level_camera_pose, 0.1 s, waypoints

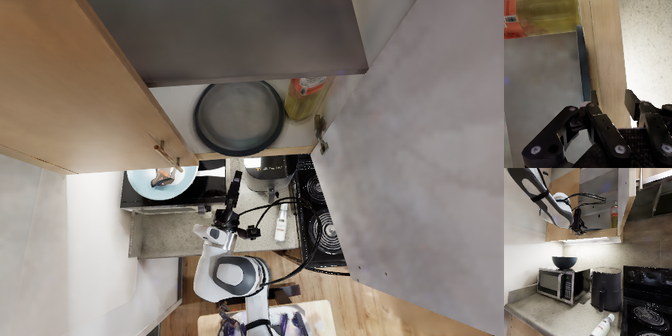R -46 720 189, 24 5 97, -10 99 -3, 40. Camera 1351, 0 96 29, 100 0 0
R489680297524505597490599497040

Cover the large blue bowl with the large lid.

R491672299521501598499600499041
